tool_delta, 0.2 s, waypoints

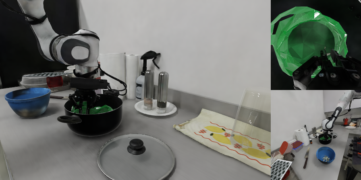R -216 313 662, -11 99 -5, -94 -12 -31, 20. Camera 368, 1 29 96, 100 -2 0

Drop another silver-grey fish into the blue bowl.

R496496526502498500499
